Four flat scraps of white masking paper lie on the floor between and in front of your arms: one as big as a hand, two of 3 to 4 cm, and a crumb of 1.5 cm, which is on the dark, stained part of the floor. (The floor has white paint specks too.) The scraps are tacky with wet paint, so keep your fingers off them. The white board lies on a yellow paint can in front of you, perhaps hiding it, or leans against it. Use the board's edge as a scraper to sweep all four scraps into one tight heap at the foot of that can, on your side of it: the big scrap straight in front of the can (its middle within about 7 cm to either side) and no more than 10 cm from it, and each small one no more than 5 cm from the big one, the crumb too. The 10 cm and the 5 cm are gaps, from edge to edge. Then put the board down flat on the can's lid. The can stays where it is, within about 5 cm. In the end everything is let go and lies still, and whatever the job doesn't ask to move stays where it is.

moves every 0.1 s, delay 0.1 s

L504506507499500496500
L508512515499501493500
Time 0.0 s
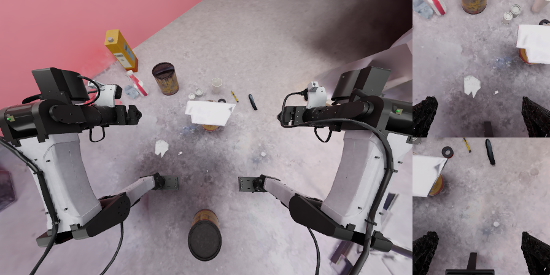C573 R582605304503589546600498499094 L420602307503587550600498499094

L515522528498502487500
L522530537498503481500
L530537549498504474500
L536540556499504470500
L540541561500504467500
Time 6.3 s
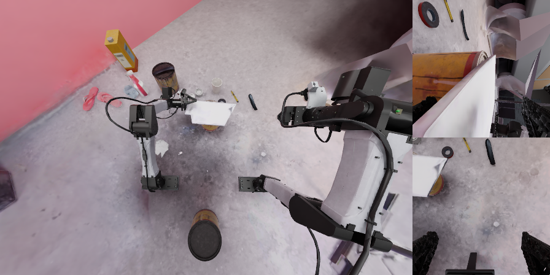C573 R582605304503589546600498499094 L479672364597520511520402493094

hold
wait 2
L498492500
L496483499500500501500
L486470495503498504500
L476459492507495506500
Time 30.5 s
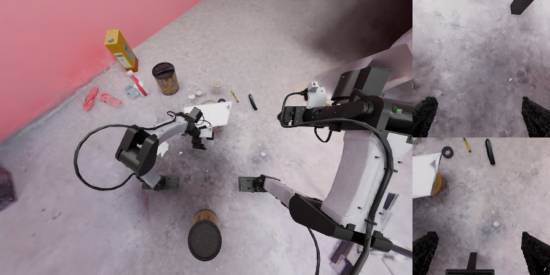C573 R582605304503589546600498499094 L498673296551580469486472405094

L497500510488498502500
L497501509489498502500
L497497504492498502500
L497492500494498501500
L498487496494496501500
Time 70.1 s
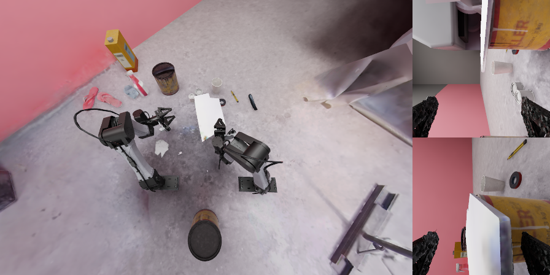C573 R519670327508521597515596478093 L443668344588508547495600492093

hold
R501499500500500500460
R501497500500500500460
R501493500500500500460
R501488500500500500460
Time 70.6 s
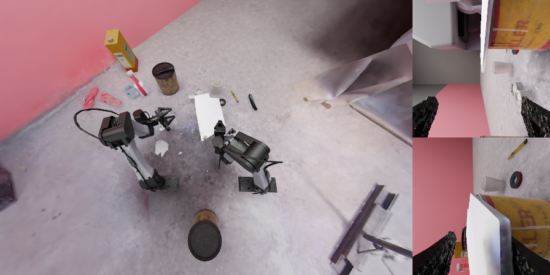C573 R519670327508521597514597478050 L443668344588508547495600492093

R501482500500500501460
R501475500500500501474
R501476500499500500487
R504492497495500495491
R504494497497500496491
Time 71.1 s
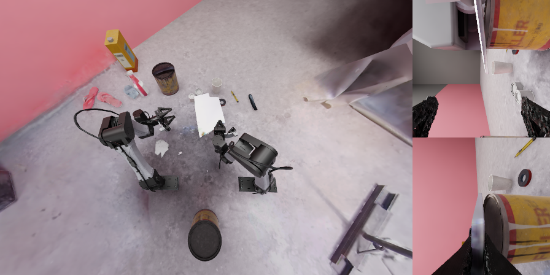C573 R518664327507519598511598481010 L443668344588508547495600492093

R504496497497500497491
R504497497498500497491
R504497497498500497491
R504497497498500497491
R504497497498500497491
R504498497498500498491
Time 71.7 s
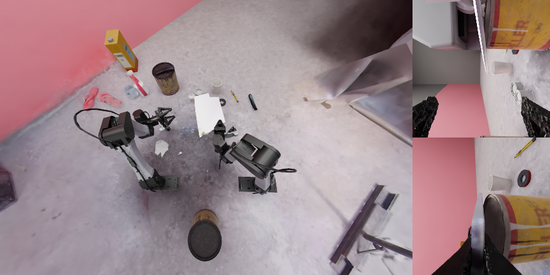C573 R518663327507520598512597480010 L443668344588508547495600492093

R504499497
R503501498
R503502498
R502502499
R502502499
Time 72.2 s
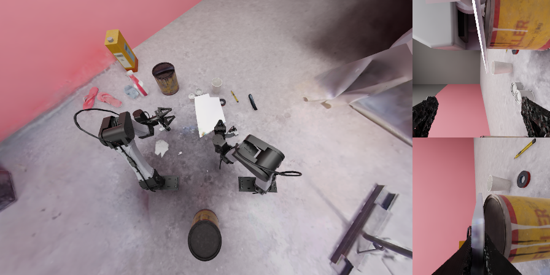C573 R519662327507521598514597479010 L443668344588508547495600492093

R502502499
R502502499
R502502499
R501502500
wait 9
R495495502499496499491
R488488504497492499491
R478476513498481501491
R468467522499472503491
R462463530502463505491
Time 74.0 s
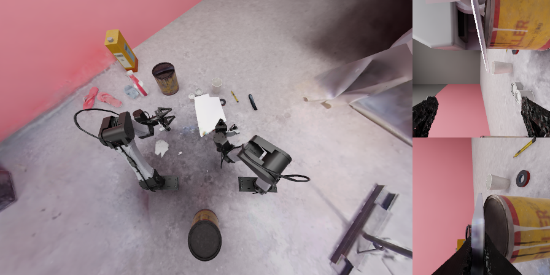C573 R519660329503524597515596475010 L443668344588508547495600492093

R456459534505457506491
R457461533507454507491
R460460529508453507491
R465461524509453508491
R468463523510454508491
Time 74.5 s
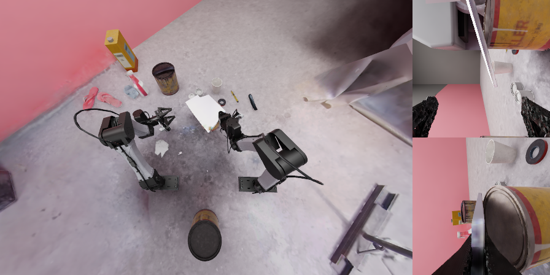C573 R518659342467534588522593472010 L443668344588508547495600492093

R472467521511454508491
R476473518512454507491
R481478513512454507491
R485479510513455508491
R488480508514455509491
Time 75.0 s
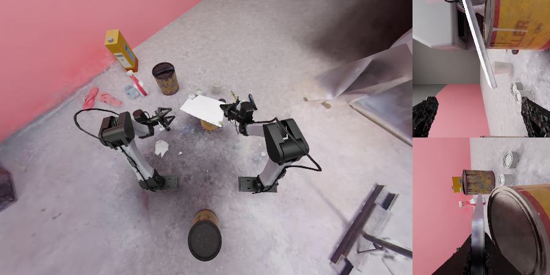C573 R520659352432532566525595479010 L443668344588508547495600492093

R491481506514456509491
R494483504515458510491
R497486503514460511491
R499490502513465510491
R500493501511469510491
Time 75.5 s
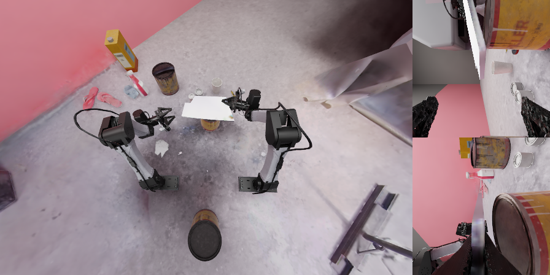C573 R524659361410521537520598494010 L443668344588508547495600492093

R499498500509477508491
R498502501508483506491
R496501497507487504491
R494496496507489504491
R494491495507490504491
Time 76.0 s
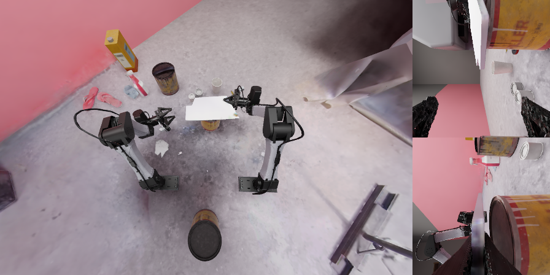C573 R526663364404515524515599499010 L443668344588508547495600492093

R494489496508491504491
R494489497508491503491
R494490497508492503491
R495491496507492503491
R496494495505494503491
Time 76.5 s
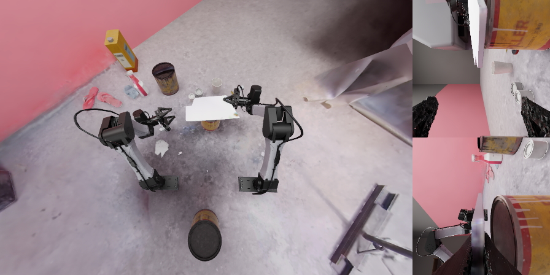C573 R526662364403513521514599502010 L443668344588508547495600492093

R497497496503496502491
R498497498502498501491
R499498500
hold
hold
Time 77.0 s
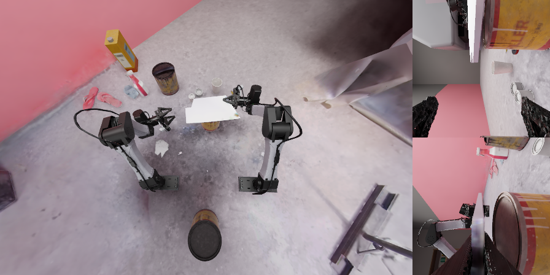C573 R525661363402510517511599508010 L443668344588508547495600492093

hold
hold
hold
R500506501
R500512501
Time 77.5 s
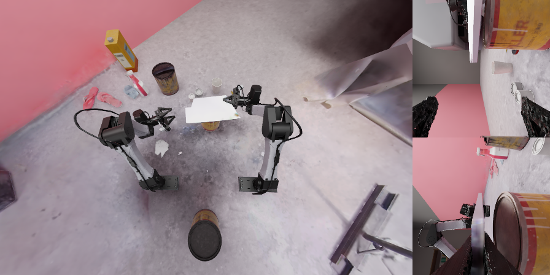C573 R525661363402510517511599507010 L443668344588508547495600492093

R500518501
R500523501
R500522501
R500519501
R500511501
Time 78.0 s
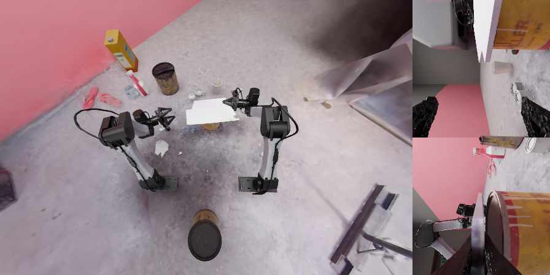C573 R525668363402510517511599506010 L443668344588508547495600492093

R500505502
R500501502
hold
hold
R500502501
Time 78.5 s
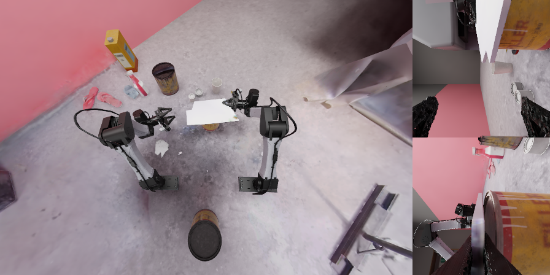C573 R525669363402510517511599507010 L443668344588508547495600492093

R500502501
R500502501
R500502501
R500502500
R500502501
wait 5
R500503500500500500540
R500504500500500500540
R507504502500502499540
R514503504500503499540
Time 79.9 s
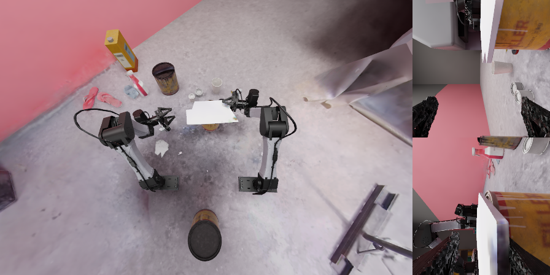C573 R525669363402510517511599506051 L443668344588508547495600492093

R528502508500506499540
R540500511500509499521
R551499513500511500500
R554498514500512500500
R551491510501511497500
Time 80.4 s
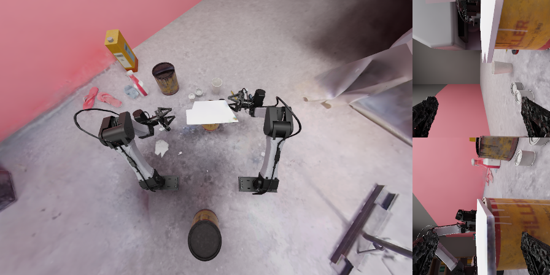C573 R537670367404510526512599505093 L443668344588508547495600492093

R547484507501510495500
R535465491502511486500
R526439479506512478500
R521420464508511470500
R521421455508509465500
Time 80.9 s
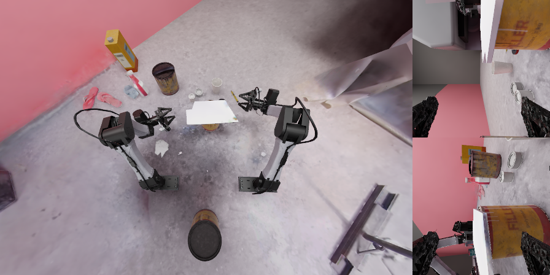C573 R553662366411521541524597502093 L443668344588508547495600492093

R523439446502508463500
R526459438495508462500
R529470431491507462500
R530468427491506461500
R530460425493504461500
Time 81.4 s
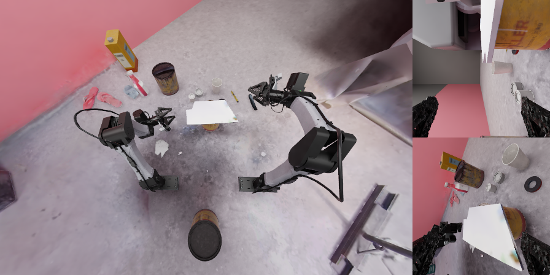C573 R560632352432551553563577506093 L443668344588508547495600492093

R531450425496503460500
R532446422497502460500
R532448420496502460500
R533453417495503461500
R533457416494503462500
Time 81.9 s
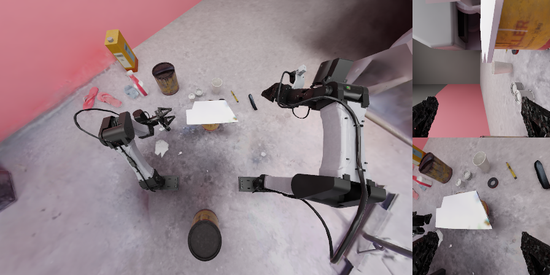C573 R570609331465573558591541503093 L443668344588508547495600492093

R530464420493503465500
R528468426493502468500
R522478438493502474500
R518485447493501479500
R512494460494500486500
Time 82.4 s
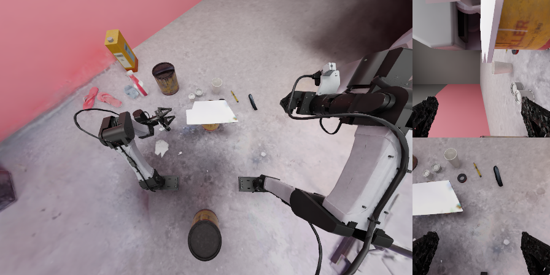C573 R579593311496580559600506499093 L443668344588508547495600492093

R507498470495500490500
R504499477496499493500
R503498480498499495500
R502497481499499496500
R501497482499499496500
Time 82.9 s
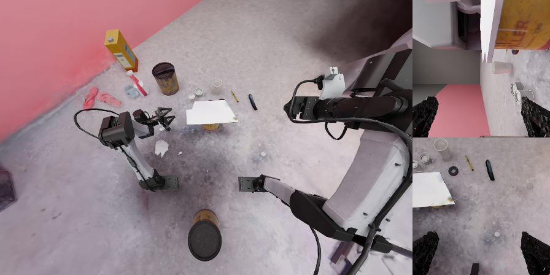C573 R581592306502583556600499498093 L443668344588508547495600492093

R501497484499499497500
R501499489
R501502495
R501502500
R500502502
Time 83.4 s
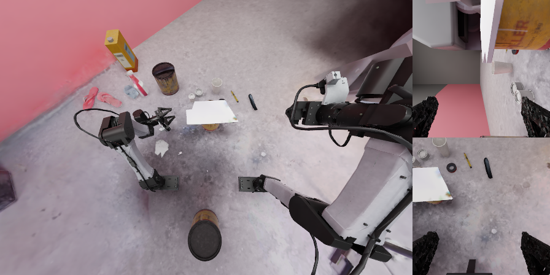C573 R581591302504583556600495500093 L443668344588508547495600492093

R500501502
R500501502
R500501502
R500501502
R500501502
R500501502
R500501502
R500501502
R500501502
R500501502
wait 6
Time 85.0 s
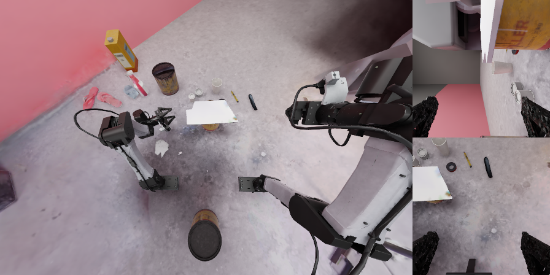C573 R581592302504583555600495500093 L443668344588508547495600492093

hold
L510500497500502500500
L521501495500504500500
L533501491500507500500
L543501490501509501500
L546500490501509501500
L545499491502508501500
L543498491502507501500
